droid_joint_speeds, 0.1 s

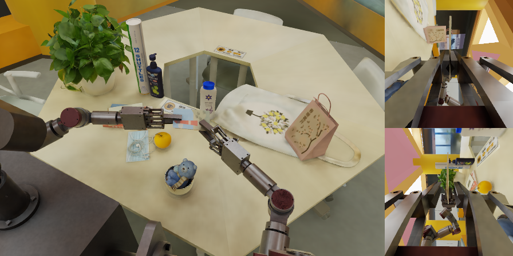R joints 115 -81 -84 -76 93 56 13, 481 -66 236, 43 90 1, 1 0 -100, 26. L joints 65 85 -66 -92 -67 28 -45, 478 36 235, 43 -90 0, -1 0 100, 2. Camera -93 -320 897, 61 32 -73, 46 -89 0

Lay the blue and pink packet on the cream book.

[-0.13, 0.08, 0.06, -0.12, 0.08, 0.06, 0.02, 0.61, 0.10, -0.19, -0.13, -0.12, -0.26, 0.08, 0.14, 1.00]
